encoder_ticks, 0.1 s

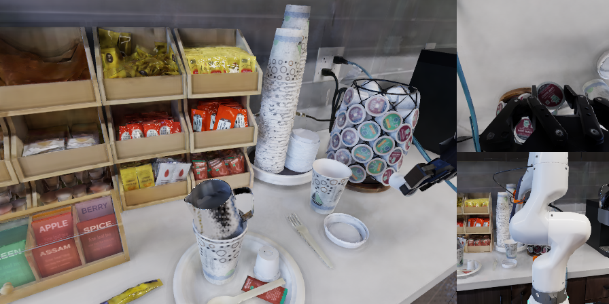R joints -18 10 14 -153 16 190 -16, 511 -68 94, 42 -4 -91, 11 99 0, 50. Camera 251 529 436, 79 -40 -48, -43 -90 4
1840,2164,2205,304,2235,4213,1871,50

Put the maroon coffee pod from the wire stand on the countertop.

1812,2291,2224,331,2218,4328,1862,10
